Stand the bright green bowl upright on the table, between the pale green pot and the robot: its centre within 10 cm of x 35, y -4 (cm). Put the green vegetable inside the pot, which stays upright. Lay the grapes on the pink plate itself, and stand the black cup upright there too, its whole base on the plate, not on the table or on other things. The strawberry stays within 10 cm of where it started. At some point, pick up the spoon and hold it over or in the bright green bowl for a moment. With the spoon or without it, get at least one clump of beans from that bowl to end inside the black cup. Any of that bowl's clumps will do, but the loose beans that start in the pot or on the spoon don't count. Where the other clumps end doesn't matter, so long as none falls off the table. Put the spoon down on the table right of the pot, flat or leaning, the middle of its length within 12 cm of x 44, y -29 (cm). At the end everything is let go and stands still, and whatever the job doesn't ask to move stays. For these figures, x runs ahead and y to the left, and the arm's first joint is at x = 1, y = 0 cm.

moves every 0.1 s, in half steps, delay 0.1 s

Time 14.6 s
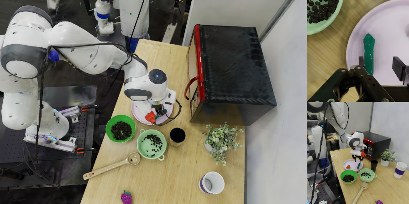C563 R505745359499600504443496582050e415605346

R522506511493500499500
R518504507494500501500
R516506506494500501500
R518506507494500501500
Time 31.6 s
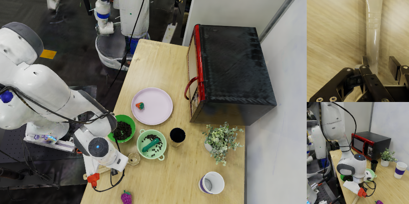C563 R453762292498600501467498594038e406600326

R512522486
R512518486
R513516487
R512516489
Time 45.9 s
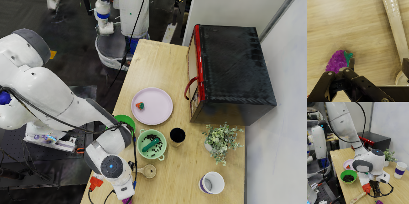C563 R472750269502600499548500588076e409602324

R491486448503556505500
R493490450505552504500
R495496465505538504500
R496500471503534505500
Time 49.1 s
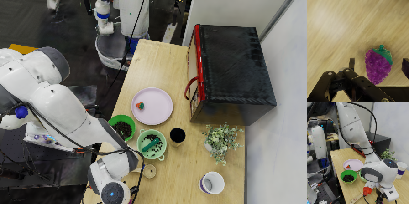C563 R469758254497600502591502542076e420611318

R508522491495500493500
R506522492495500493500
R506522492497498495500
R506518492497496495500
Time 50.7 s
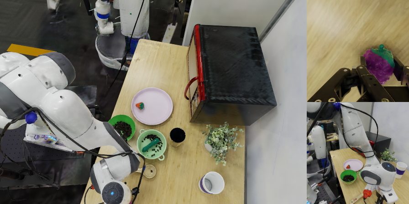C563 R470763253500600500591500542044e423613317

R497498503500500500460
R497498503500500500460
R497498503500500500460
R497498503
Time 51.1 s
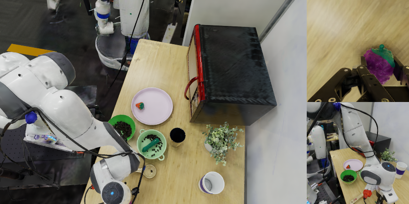C563 R470763253500600500591500542043e422613317

R497498503
R497498503
R497498503
hold
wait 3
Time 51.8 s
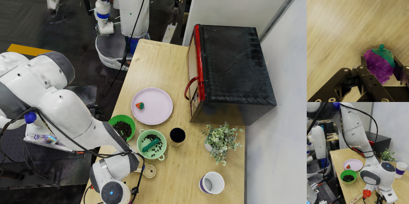C563 R470763253500600500591500542043e422613317

hold
R502470501
R503442500
R503416505
R501400514
R503404537
R507414558504504501490
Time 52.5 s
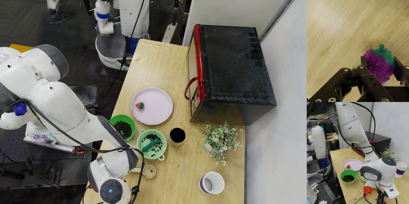C563 R472752254501600498590500544043e416608321

R510440579503506503490
R512462588503506503490
R513478594502506504490
R514488590502506504490
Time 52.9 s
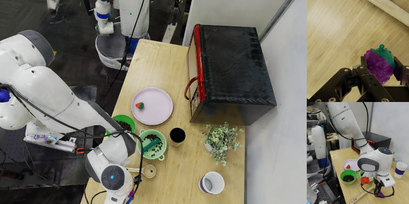C563 R475746267502600500590498544043e410602326

R515490585499506504490
R517490582499506504490
R521490580499506502490
R524490580497506500490
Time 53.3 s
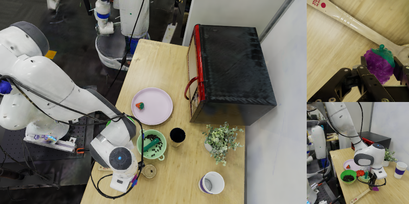C563 R477746280500600501590499544043e407601330

R524490580497506500490
R527490580496506499490
R529490581496506499490
R529490581497506497490
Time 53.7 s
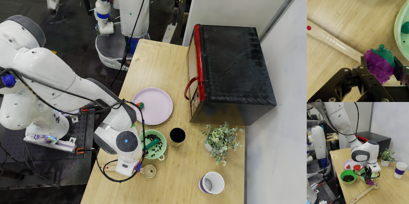C563 R481746294499600502590500544043e406600333

R530492580497506497490
R530492580497506497490
R530492580496506499490
R530492580496506499490
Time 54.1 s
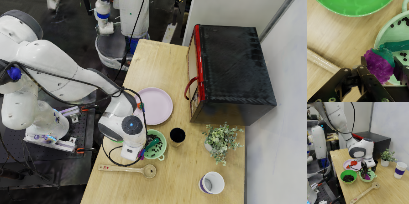C563 R485746310500600502590500544043e405599337

R530492580496506499490
R533494579497506500490
R534494578497506500490
R537492578496506499490
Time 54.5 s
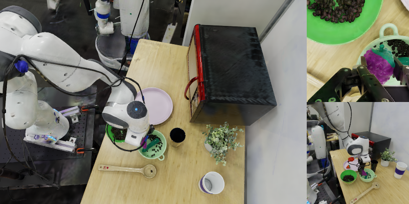C563 R487746322499600502590500544043e405599340

R541492579496506499490
R544494578496506499490
R544496578496506499490
R545500577496506502490
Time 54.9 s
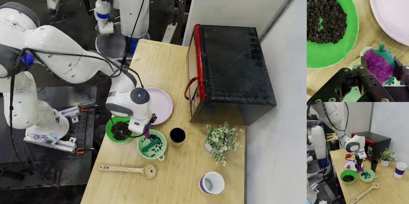C563 R491745338501600502590498544043e405599343

R545504577496506502490
R547506578495506503490
R546512580495506503490
R544516581493506505490
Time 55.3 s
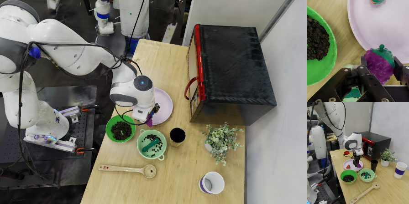C563 R494744350502600503590497544043e406600347

R542530571495506506490
R540544565495508506490
R534556544495508506490
R533562530496508505490
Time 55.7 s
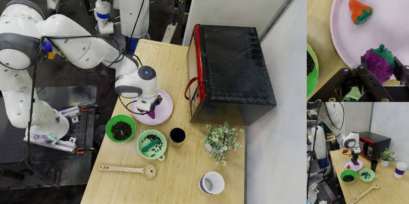C563 R497747361502600502589498545043e410603351

R530552517497508503490
R529548509497508500490
R529544506497508500490
R527538505497506500490
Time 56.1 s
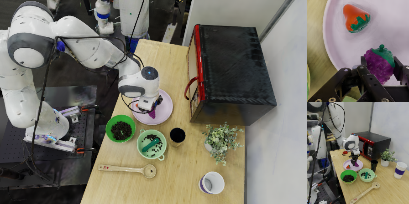C563 R498754364500600501590500544043e415607355

R526536503500506500490
R526532503500506500490
R524532502500506500490
R526526501
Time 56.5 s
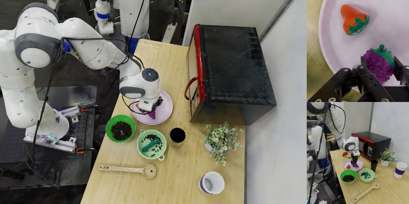C563 R498757364500600500590500544043e417608356

R526528501
R526528501
R523528501
R523522501
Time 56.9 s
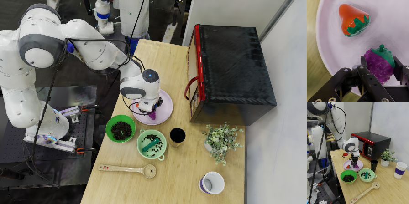C563 R498760364500600500590500543043e419610357

R523518501
R524514499
R524512499
R523512501
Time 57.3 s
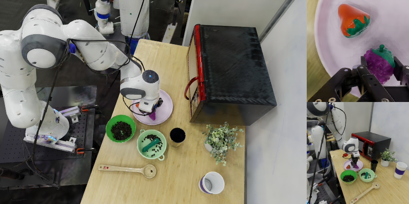C563 R498761364500600500590500543043e420610357

R520512501
R513510500
R507506501
hold
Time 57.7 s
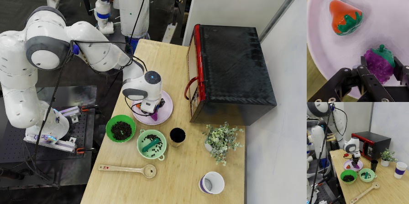C563 R501762364500600500591500542043e422612357

hold
R494500501
R494500501
R494500501
R494500501
R494500501
R494500501
R494500501
R496500499
R494500498
R496500499
R496500499
R496500499
R496500499
R496500499500500500523
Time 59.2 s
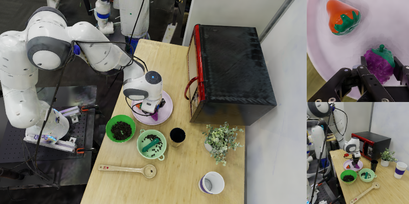C563 R502762365500600500591500542043e422612358

R496500499500500500523
R496500499500500500523
R498498499500500500515
R504494501498500499506
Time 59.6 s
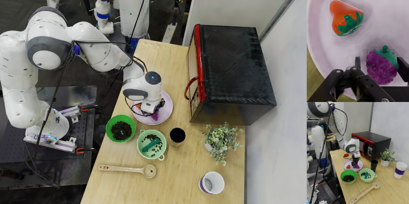C563 R500763364499600500591501542066e422612358

R506494502
R506494502
R506494502
R506494502
R506494499
R506494499
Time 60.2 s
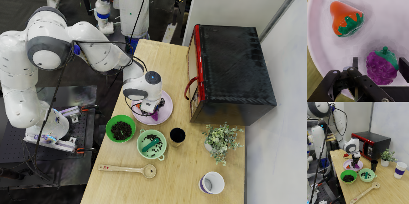C563 R500763365499600500591501542066e422612358

R504496495
R503470497
R501444496
R492420494
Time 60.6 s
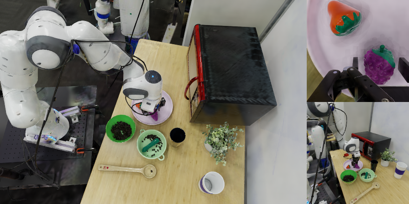C563 R502760365500600499591500542066e420611357

R481406492
R465416486502488501484
R451434480502476501484
R441458477503462503488
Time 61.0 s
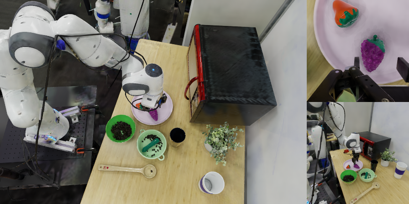C563 R502749364501600499590499543057e414606355

R438474474502450504500
R436486470500444503500
R437490466500440503500
R436494465502440501500
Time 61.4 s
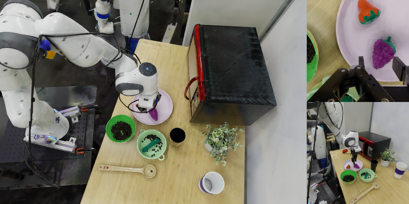C563 R495745361500600499579500561050e408601350

R436494465503440500500
R437496466504440498500
R440496466503438497500
R442496467504438495500
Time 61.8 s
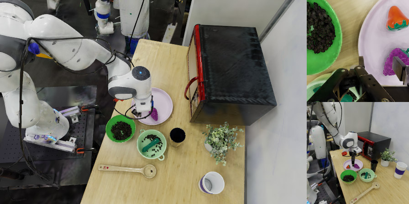C563 R487744356498600499559502581050e403599347

R442496470504438495500
R442494470504438495500
R443494468502438494500
R443494468502438494500
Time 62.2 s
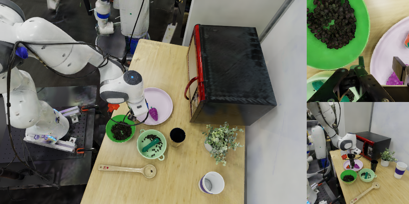C563 R479745351497600499534502594050e398596343

R443494468504440493500
R444494467504440493500
R446494465504440493500
R446492465502440494500
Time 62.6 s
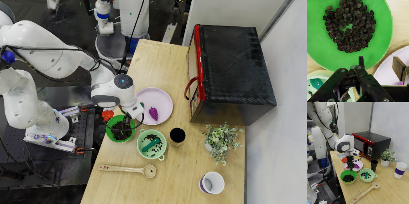C563 R470745347497600499506501600050e393595340

R450492466504442495500
R464492475504456493500
R470492477504462493500
R473492480504464493500
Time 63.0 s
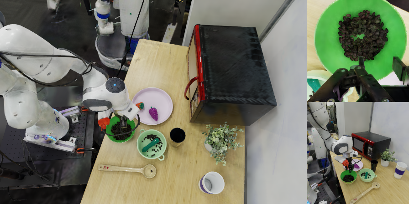C563 R463745343497600499482500598050e387593337

R478494482502468494500
R481494482502472494500
R486494483502474494500
R486494483504474493500
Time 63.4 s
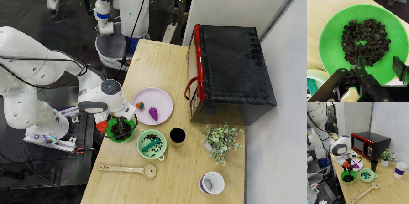C563 R459745341497600499469500595050e384593335

R492494485504480493500
R492494485504480493500
R490494484501480493500
R492494485501482493500
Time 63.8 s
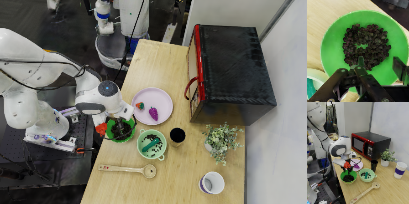C563 R457745340497600499460499592050e382593334

R495494488501486493500
R499494492504490493500
R504494493504492493500
R504494493504492493500
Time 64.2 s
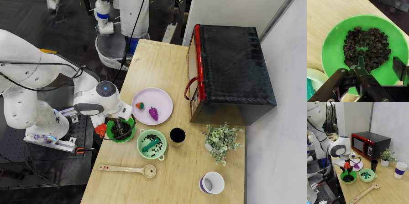C563 R455745339497600499457500590050e380592333

R505496494504494493500
R502496494502496494500
R501498496
hold
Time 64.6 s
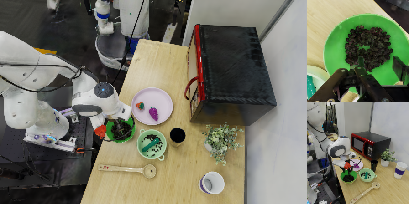C563 R456744338499600500455500589050e379592332

hold
hold
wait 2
R500518500499504502500
R500538500499506502500
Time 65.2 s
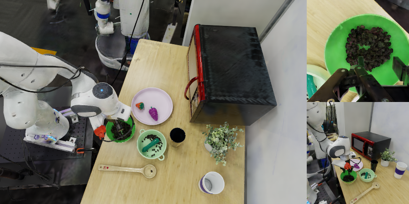C563 R456744338500600500454500589050e380592333

R498554499499510502500
R500566497499510502500
R500564497497506503500
R501556498
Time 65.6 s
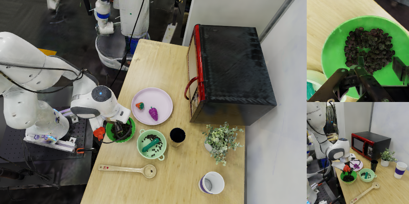C563 R455750338502600502459499591050e385593335

R504546498
R507540498
R510538501
R512536502
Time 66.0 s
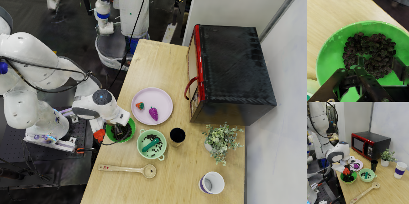C563 R454754337501600501460499591050e392594338

R513538503
R512538505
R513532503
R512532502
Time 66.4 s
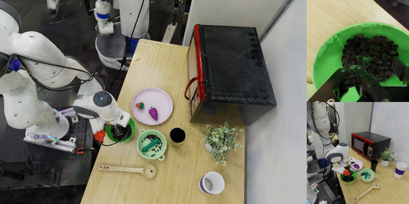C563 R454758338501600501459500591050e397596340

R513530500
R513528500
R513530500
R513532500
